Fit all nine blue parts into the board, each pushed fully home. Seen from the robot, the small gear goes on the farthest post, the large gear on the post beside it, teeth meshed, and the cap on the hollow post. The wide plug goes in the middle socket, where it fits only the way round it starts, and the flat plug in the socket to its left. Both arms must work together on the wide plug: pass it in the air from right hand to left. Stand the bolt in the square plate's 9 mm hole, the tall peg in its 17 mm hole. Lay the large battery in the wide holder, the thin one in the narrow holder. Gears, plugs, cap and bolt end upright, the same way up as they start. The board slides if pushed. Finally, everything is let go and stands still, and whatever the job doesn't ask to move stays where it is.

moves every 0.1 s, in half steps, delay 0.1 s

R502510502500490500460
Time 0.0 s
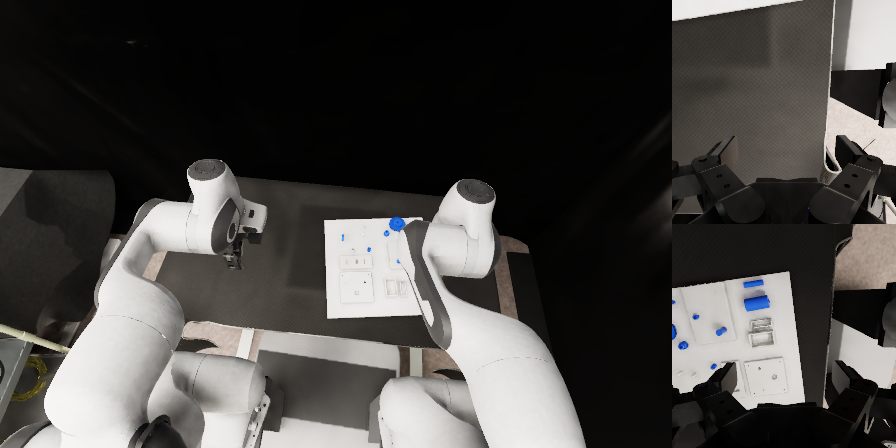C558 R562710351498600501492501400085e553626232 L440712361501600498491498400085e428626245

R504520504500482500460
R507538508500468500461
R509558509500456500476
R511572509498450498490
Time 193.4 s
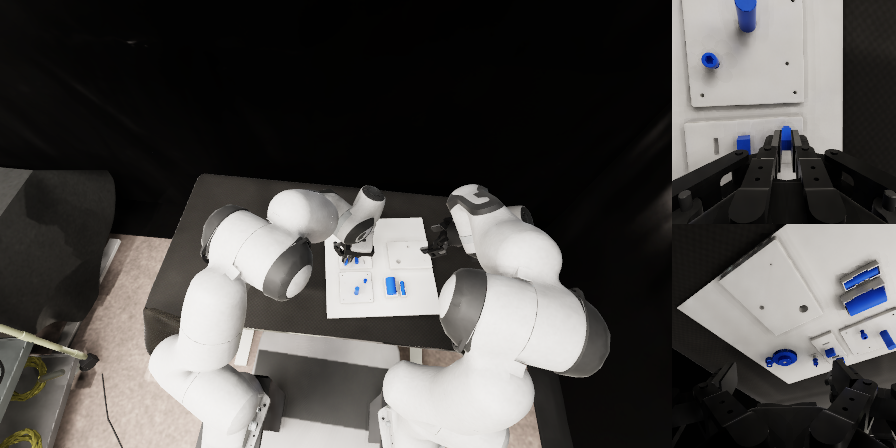C558 R575745391450582529449500414085e565622289 L512778389481597486402481498008e464642327

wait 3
L498500500
L500500502
hold
L500502502
L500504502
L502504502
L502506504
L502506504
L502508504
L502508504
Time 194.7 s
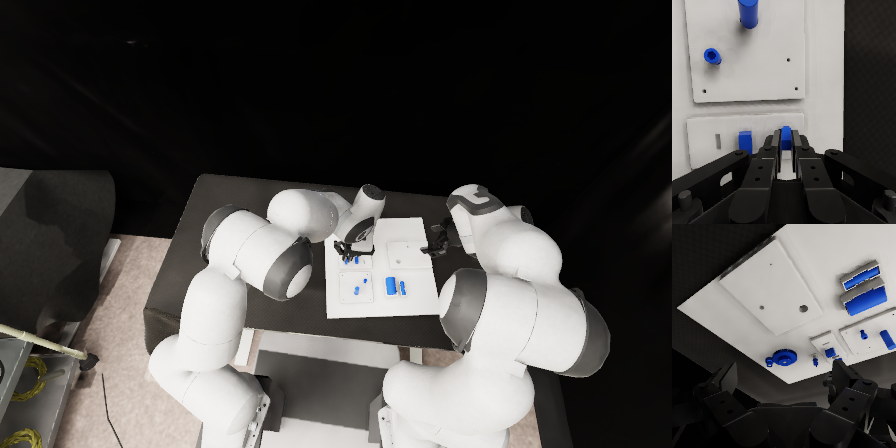C558 R575745391450582529449500414085e565622289 L512778390482597486402481498008e464642327

L502508504
L504508504
L504508504
L504508504
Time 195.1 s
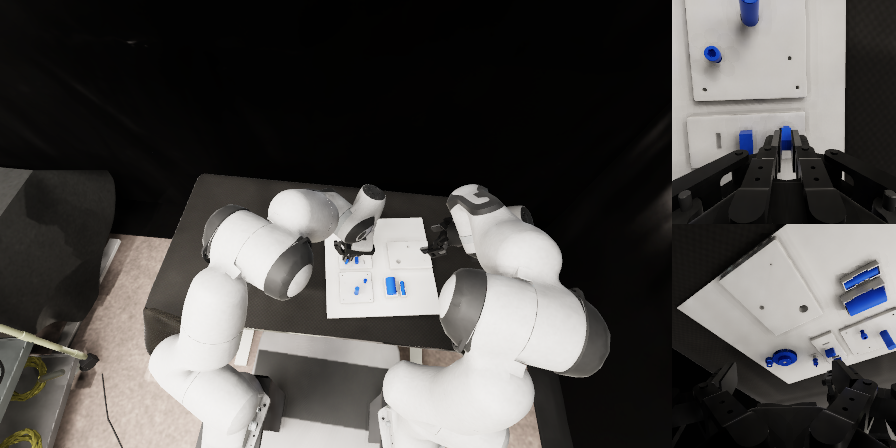C558 R575745391450582529449500414085e565622289 L512779390482597486402481498008e465642328

L504508504
L504508504
L504508504
L504508504
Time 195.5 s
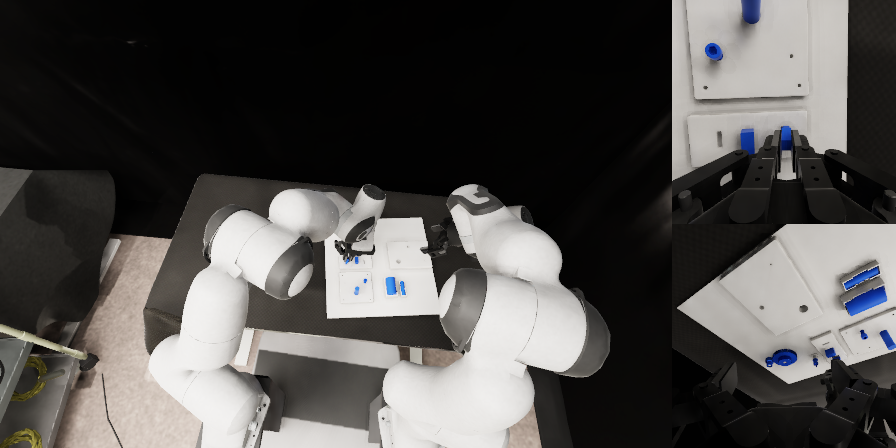C558 R575745391450582529449500414085e565622289 L513779391482597486402481498008e465643328

L504508504
L504508504
L502510504
L502510504
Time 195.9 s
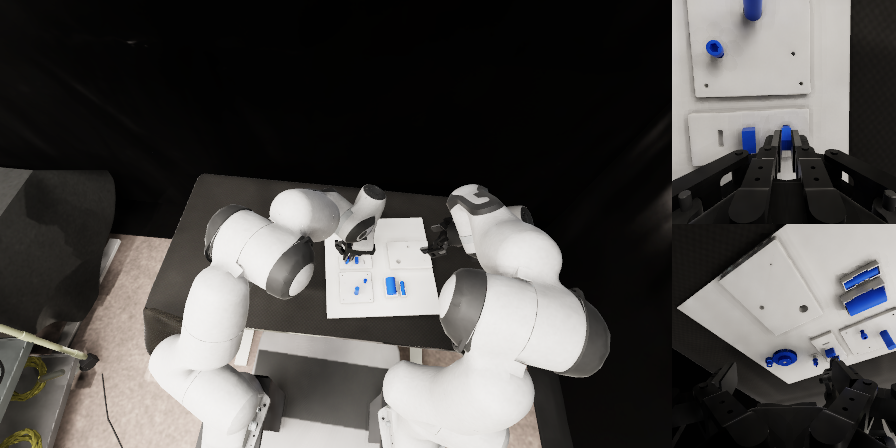C558 R575745391450582529449500414085e565622289 L513780391482597486402481498008e465643328

L502508504
L502506502
L502506504
L504504504
L504504504
L504504504
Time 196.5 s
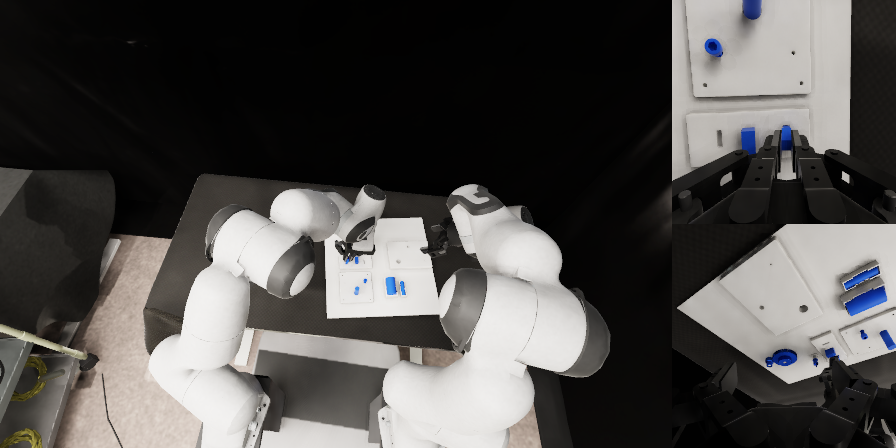C558 R575745391450582529449500414085e565622289 L513780391481597486402481498008e465644329

L504504504
L504504504
L504502504
L504502504
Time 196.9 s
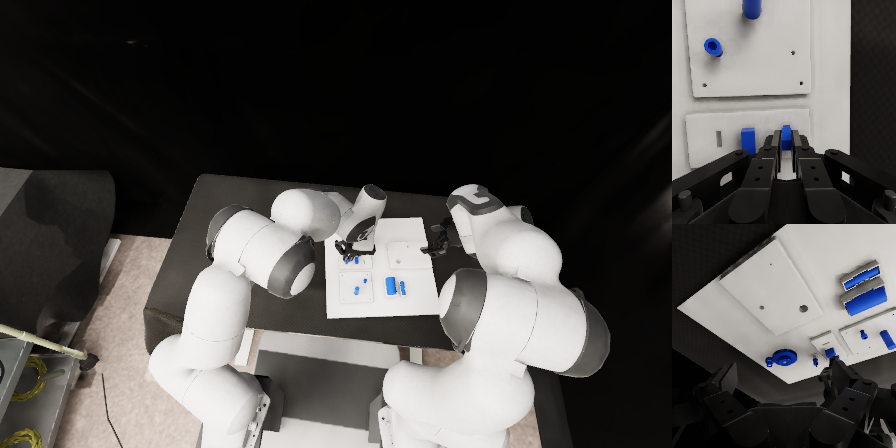C558 R575745391450582529449500414085e565622289 L513780391481597485402480498008e465644329

L504502504
L504502504
L504502504
L502502500506500494491
L498502498509500487491
L498502498515498481491
L496502496518498475491
L496502496520498470491
L496500496520498468491
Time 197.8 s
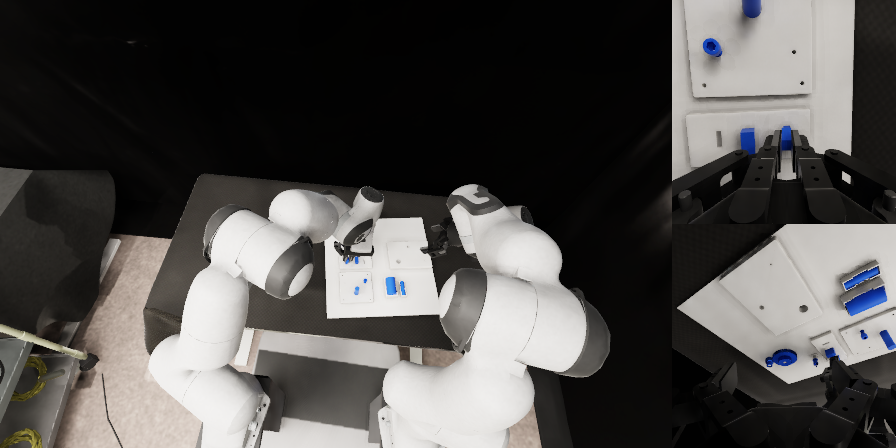C558 R575745391450582529449500414085e565622289 L513781391486598490401485497008e464642328

L496500496520498468491
L496500496518498469491
L496498496514500475491
L500500500500500500491
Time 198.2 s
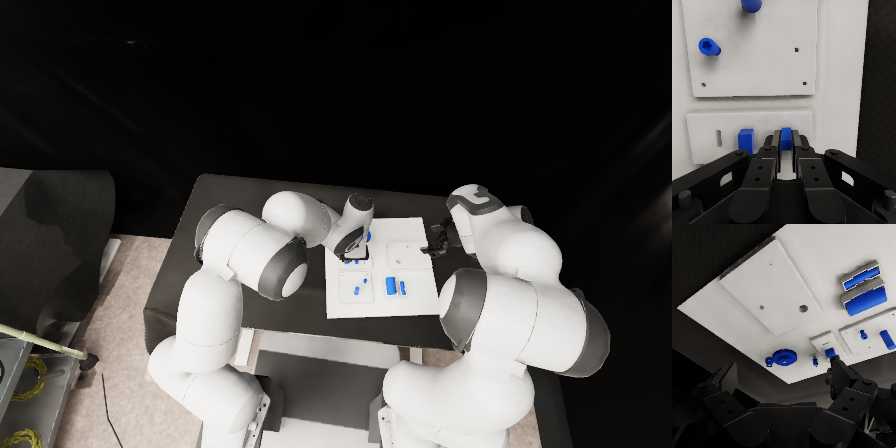C558 R575745391450582529449500414085e565622289 L512782391493600496400492496008e462640326

hold
hold
hold
hold
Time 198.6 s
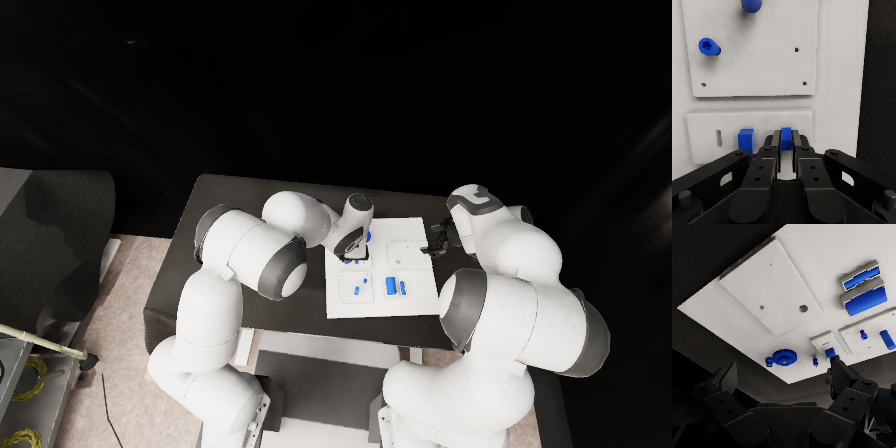C558 R575745391450582529449500414085e565622289 L512782391493600496400492496008e462640326

hold
hold
L500500500500500500514
L498500500500500500510
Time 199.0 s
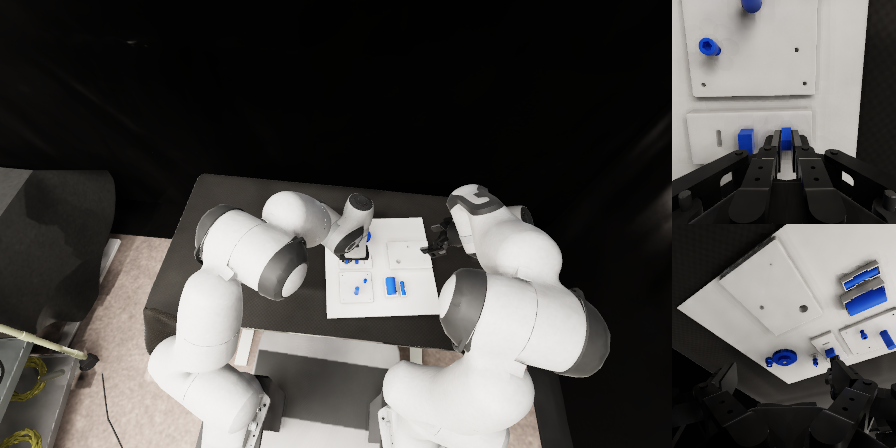C558 R575745391450582529449500414085e565622289 L512782391493600496400492496008e462640327

L498500500500500500510
L494500496
L489496493
L487492491
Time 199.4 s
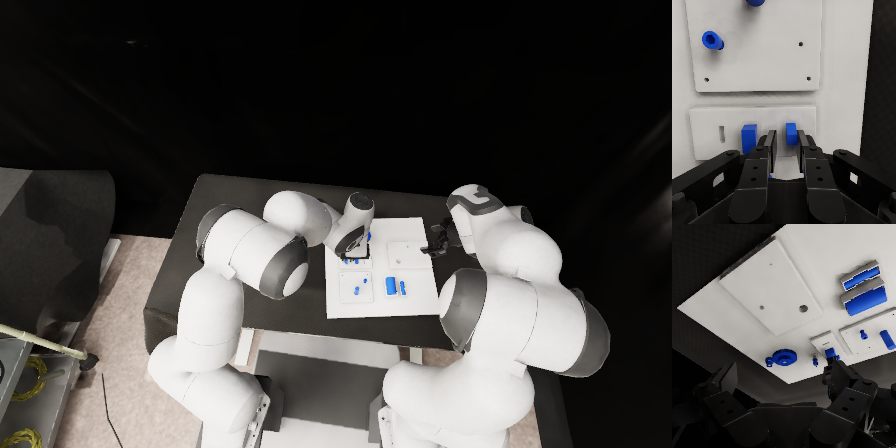C558 R575745391450582529449500414085e565622289 L513782392493600496400493496019e462641327

L487486491500500500509
L485480491500500500509
L485470491500500500512
L487460489
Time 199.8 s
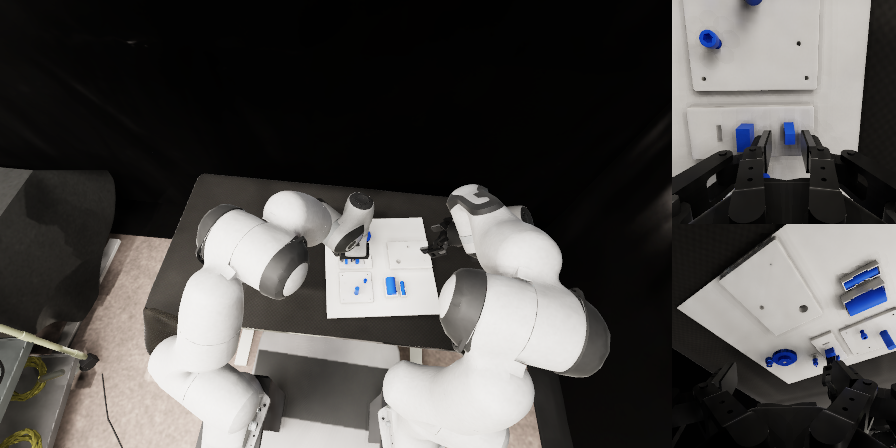C558 R575745391450582529449500414085e565622289 L512782392493600496400492496028e462640327

L487432487
L489404485
L470376480
L454358476
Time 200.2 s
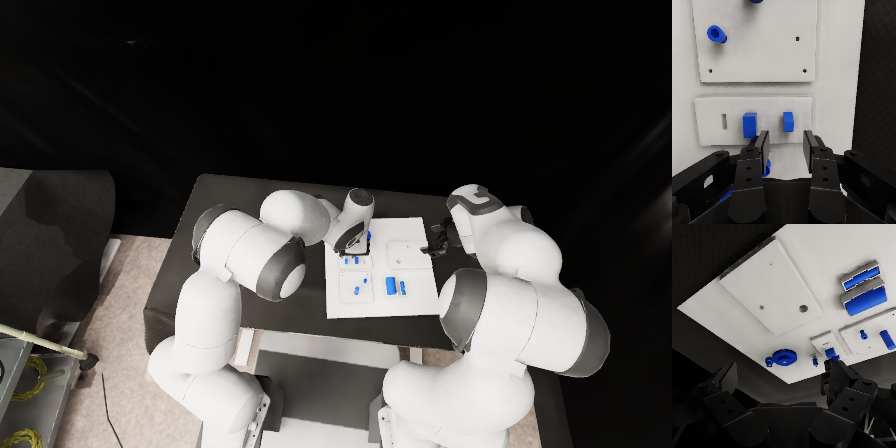C558 R575745391450582529449500414085e565622289 L513774394493600498400492495031e460637324

L442366470
L433380465494502498500
L437412459494502498500
L442436454492500497500
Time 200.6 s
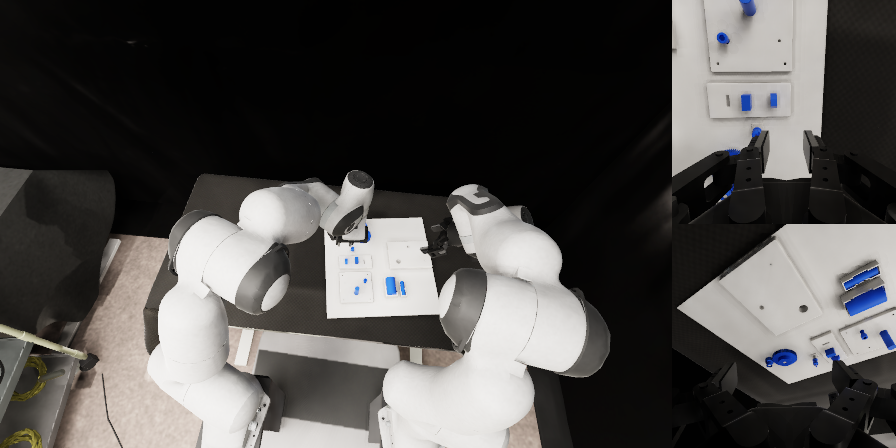C558 R575745391450582529449500414085e565622289 L507757396491600499400491495031e455631316

L458464453492500497500
L468480454492502497500
L477490458494502496500
L479492460494502496500
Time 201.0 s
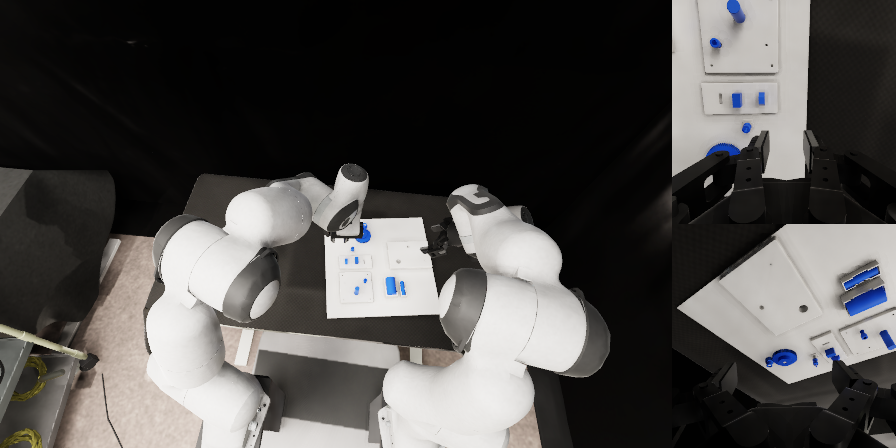C558 R575745391450582529449500414085e565622289 L505753395491600499401491495031e452628313

L481490461494502496500
L481490461494502496500
L481488465494500496500
L482490473
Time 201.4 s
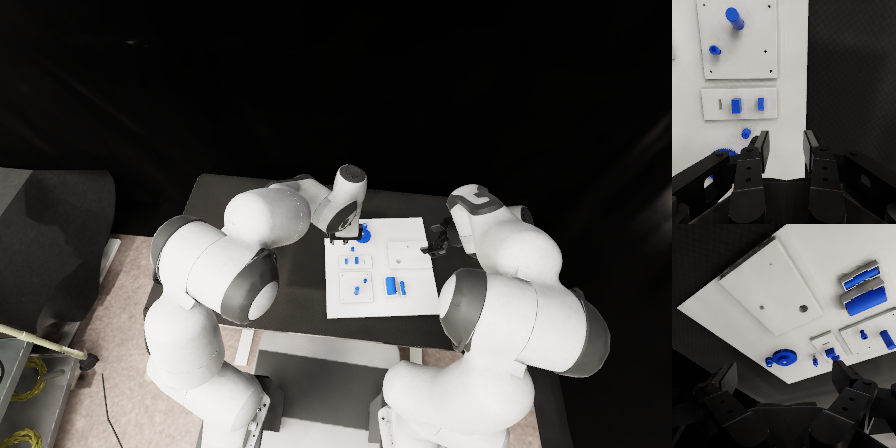C558 R575745391450582529449500414085e565622289 L504753392493600497400492496031e451627312

L487492483
L493498492
hold
L506504502
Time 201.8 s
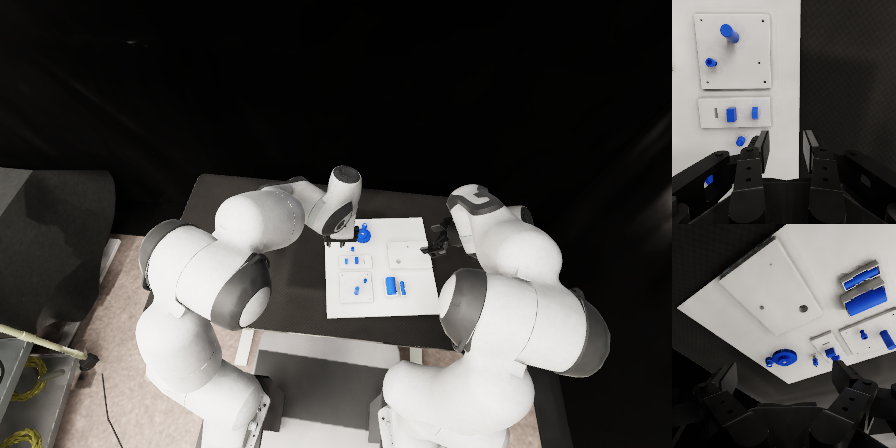C558 R575745391450582529449500414085e565622289 L501751390493600496400493496031e449626309

L506506504
L504506506
L504506506
L504506506
L504506506
L504504506
L504504506
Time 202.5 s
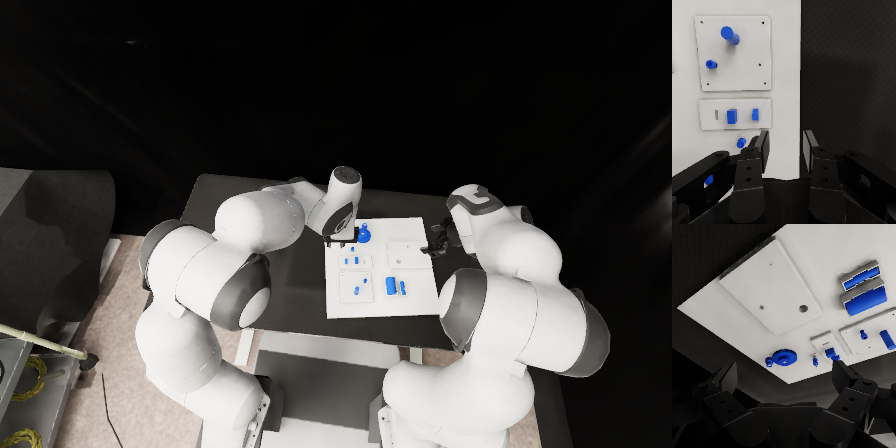C558 R575745391450582529449500414085e565622289 L502752389493600495400493496031e449626309

L505502508
L505500508
L505500508
L502500504
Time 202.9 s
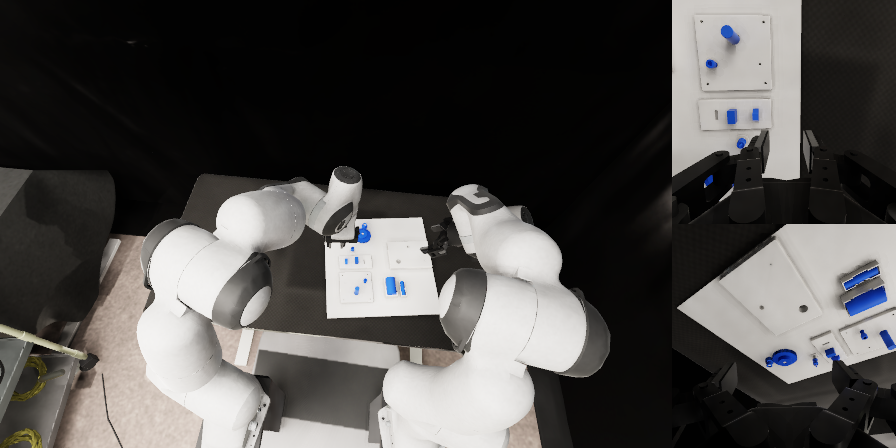C558 R575745391450582529449500414085e565622289 L502752390493600495400493496031e449626310

hold
hold
hold
hold
